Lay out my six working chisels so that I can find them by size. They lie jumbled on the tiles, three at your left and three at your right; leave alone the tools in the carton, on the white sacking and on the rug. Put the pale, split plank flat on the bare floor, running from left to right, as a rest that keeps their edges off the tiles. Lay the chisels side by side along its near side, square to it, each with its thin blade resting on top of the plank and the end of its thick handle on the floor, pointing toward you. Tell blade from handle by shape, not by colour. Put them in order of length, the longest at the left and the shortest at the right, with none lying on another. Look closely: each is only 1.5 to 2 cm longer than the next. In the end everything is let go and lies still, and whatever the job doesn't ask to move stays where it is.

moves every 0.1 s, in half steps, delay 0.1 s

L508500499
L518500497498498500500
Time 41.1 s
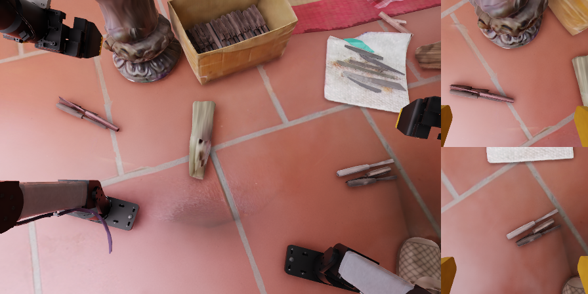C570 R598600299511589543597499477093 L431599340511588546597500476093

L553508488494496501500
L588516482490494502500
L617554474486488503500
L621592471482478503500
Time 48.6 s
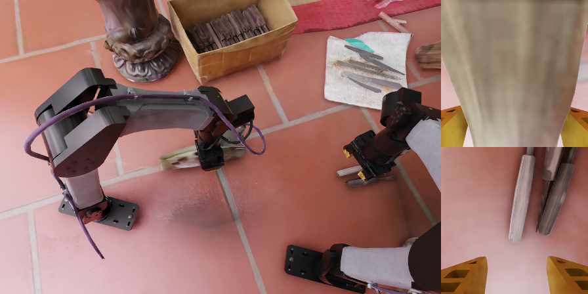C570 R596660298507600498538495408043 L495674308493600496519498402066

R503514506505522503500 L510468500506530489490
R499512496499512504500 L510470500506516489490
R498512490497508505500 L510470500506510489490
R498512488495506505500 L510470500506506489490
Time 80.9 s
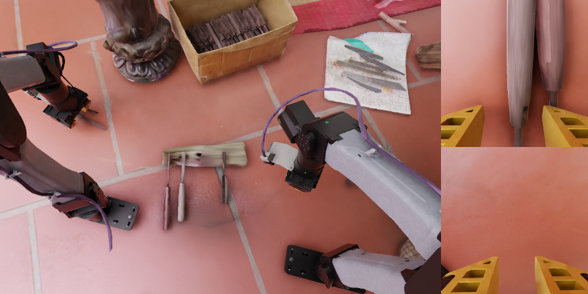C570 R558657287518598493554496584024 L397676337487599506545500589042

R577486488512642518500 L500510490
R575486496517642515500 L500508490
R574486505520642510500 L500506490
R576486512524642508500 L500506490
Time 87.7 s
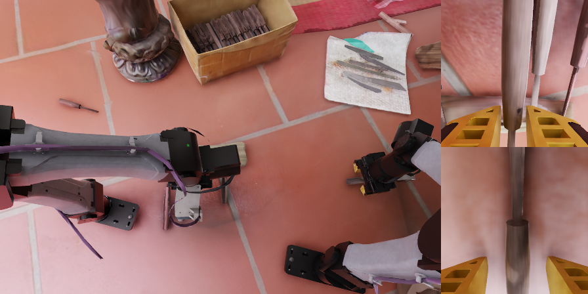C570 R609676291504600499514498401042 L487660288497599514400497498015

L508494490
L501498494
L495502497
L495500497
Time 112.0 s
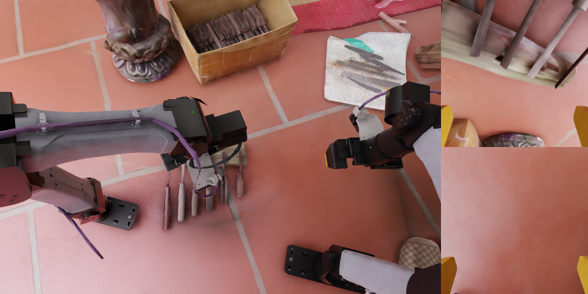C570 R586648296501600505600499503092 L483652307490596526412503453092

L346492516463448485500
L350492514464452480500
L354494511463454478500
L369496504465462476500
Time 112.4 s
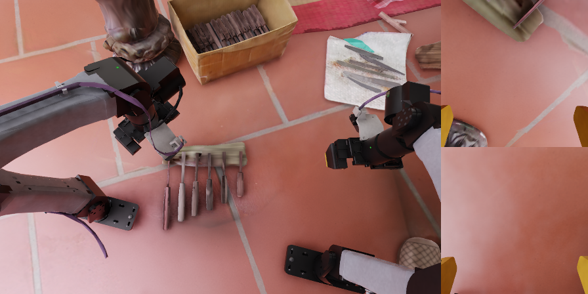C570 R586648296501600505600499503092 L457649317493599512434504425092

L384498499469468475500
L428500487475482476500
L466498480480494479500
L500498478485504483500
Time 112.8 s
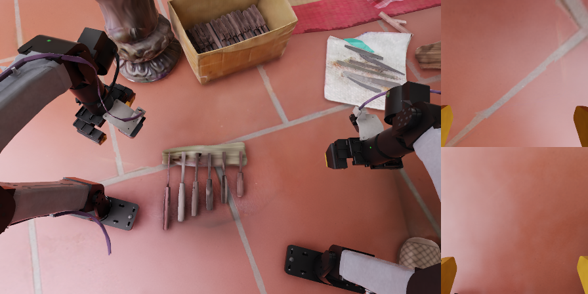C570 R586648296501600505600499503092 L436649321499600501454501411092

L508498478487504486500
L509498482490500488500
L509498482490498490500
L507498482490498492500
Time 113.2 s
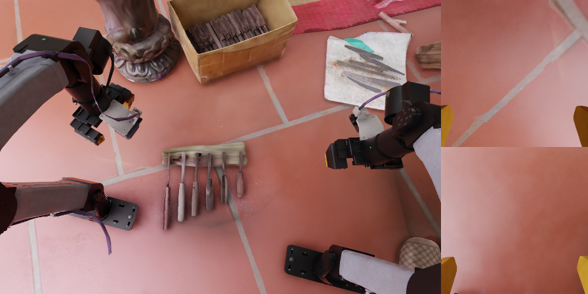C570 R586648296501600505600499503092 L436649321502600499451500413092

L507498482490496492500
L505498485493498493500
L504498491495498495500
L503498493
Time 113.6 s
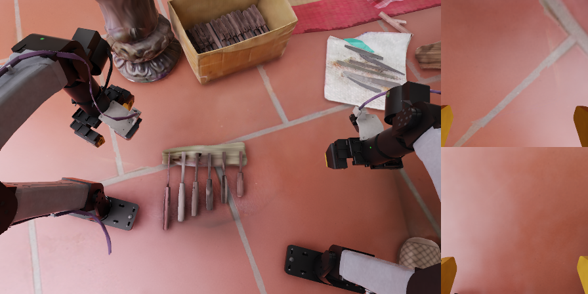C570 R586648296501600505600499503092 L437649319504600496452499413092

hold
hold
hold
hold
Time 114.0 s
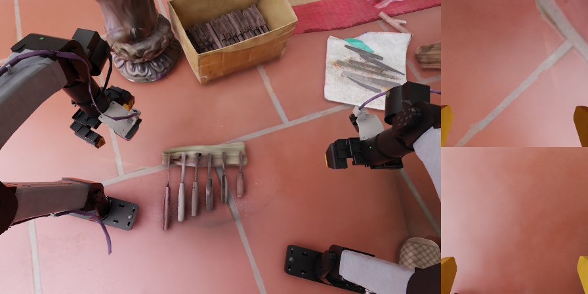C570 R586648296501600505600499503092 L437648318506600495452498412092

hold
hold
hold
hold
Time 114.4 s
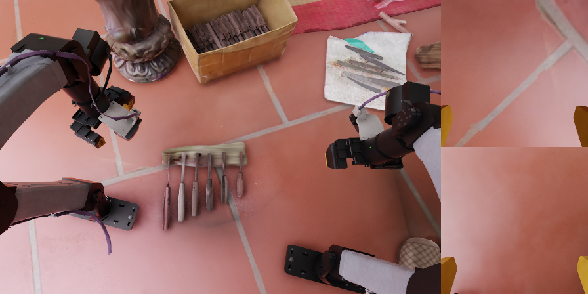C570 R586648296501600505600499503092 L437648318506600495452498412092

hold
hold
hold
hold
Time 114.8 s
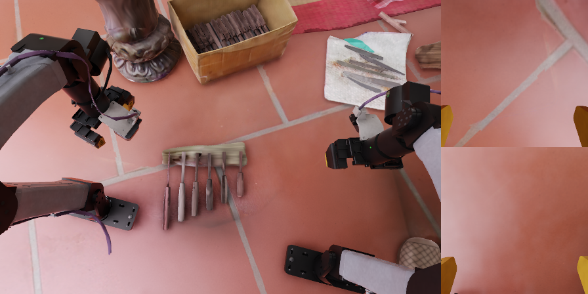C570 R586648296501600505600499503092 L437648318506600495452498412092

hold
hold
hold
hold
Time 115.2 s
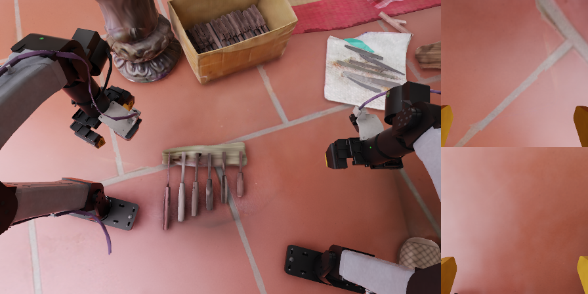C570 R586648296501600505600499503092 L437648318506600495452498412092

done
